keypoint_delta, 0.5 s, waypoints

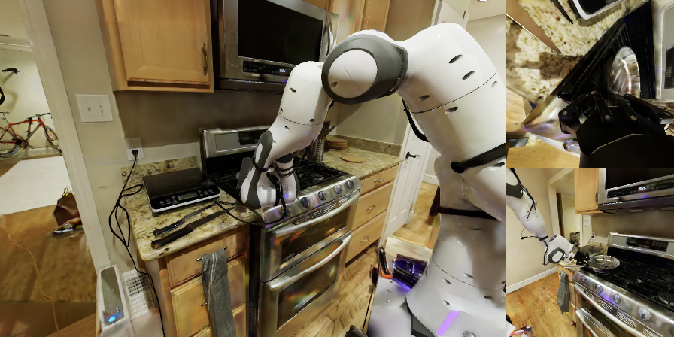R 21 390 853, -21 67 71, 17 -69 70, 17. Camera 450, 0 32 95, 100 -1 0

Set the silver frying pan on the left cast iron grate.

R512457463491530468506471530
